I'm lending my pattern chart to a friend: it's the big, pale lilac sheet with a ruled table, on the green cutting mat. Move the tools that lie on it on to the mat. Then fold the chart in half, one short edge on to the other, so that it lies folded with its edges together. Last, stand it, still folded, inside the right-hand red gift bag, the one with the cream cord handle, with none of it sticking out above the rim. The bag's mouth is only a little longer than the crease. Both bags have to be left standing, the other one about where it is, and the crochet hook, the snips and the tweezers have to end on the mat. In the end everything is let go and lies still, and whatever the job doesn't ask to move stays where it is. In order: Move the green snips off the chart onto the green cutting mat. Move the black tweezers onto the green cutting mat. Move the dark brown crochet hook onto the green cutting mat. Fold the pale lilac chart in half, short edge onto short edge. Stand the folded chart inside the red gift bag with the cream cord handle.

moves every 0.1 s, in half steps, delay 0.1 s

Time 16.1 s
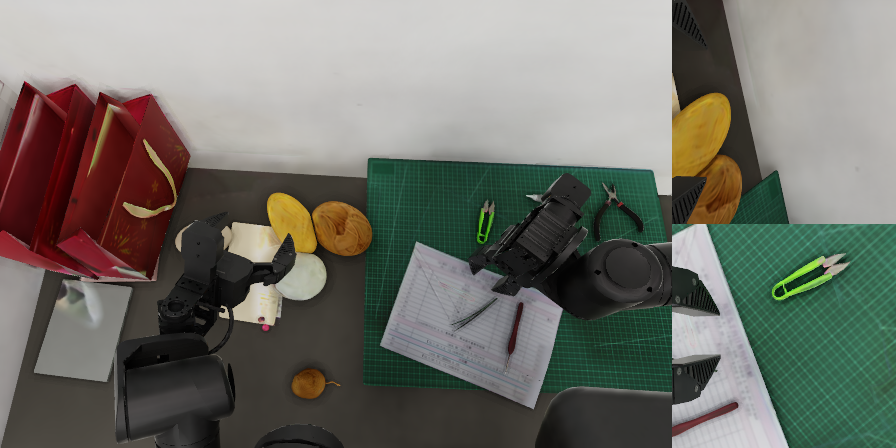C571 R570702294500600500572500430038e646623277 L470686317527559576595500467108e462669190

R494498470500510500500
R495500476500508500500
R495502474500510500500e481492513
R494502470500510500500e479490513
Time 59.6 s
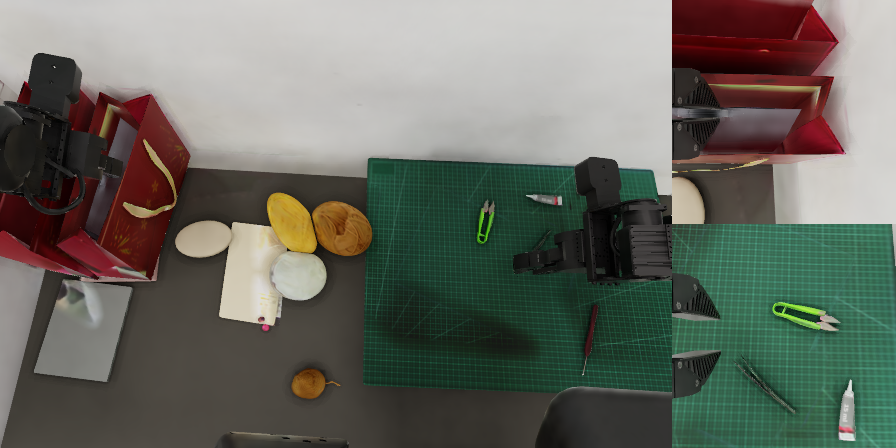C571 R585695299483598509599517499030e669608259 L408669333482594530598521493009e422583238

hold
hold
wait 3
L500500500500500500514
L500502500500500500507
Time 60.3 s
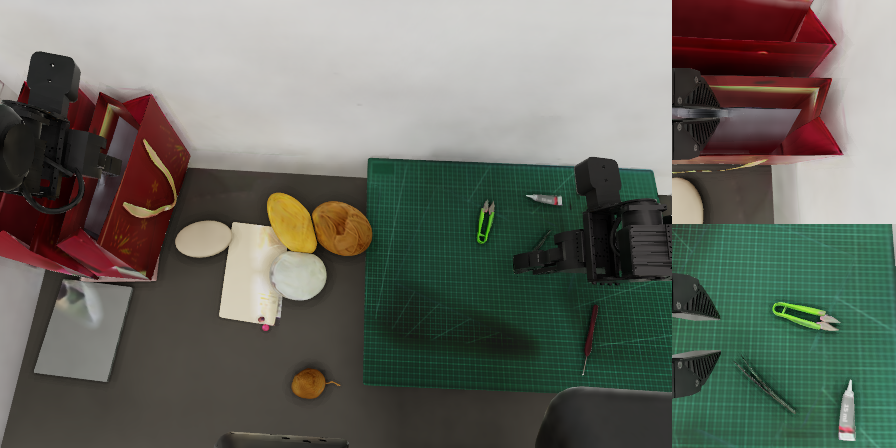C571 R585695299483598509599517499030e669608259 L407668333482594531598521493009e422582238

L500500500500500500505
hold
hold
hold
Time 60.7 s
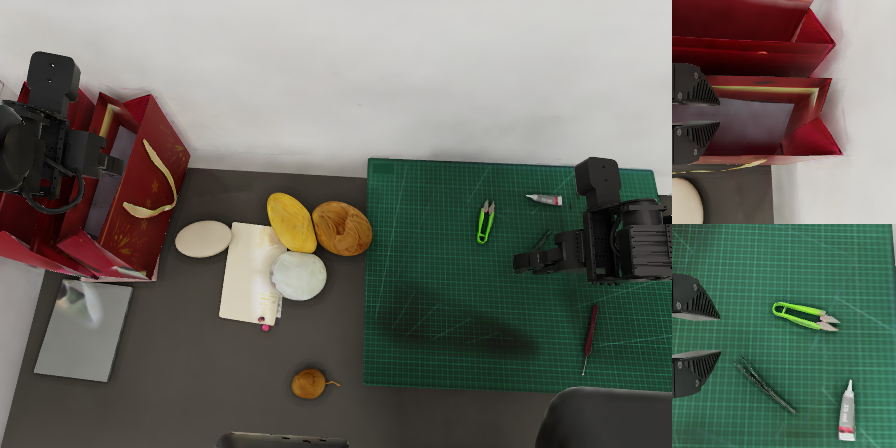C571 R585695299483598509599517499030e669608259 L407668333482594531598521493015e422582238

L500464500
L500426500
L500400506
L500400504
